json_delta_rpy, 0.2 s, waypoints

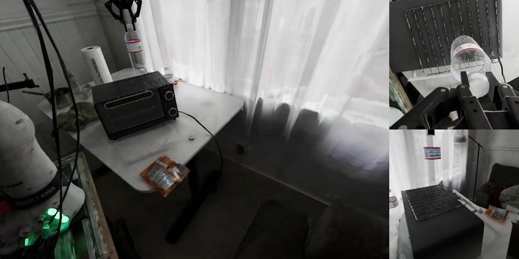R 461 316 448, -1 -2 -100, 95 -30 -1, 28. Camera 197 -503 565, 42 65 -63, 81 -59 -7

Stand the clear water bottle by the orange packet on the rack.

{"arm": {"position": {"x": -32.6, "y": 21.5, "z": -1.8}, "rotation": {"roll": 1.3, "pitch": -0.6, "yaw": -0.5}, "grip": 0.00}}
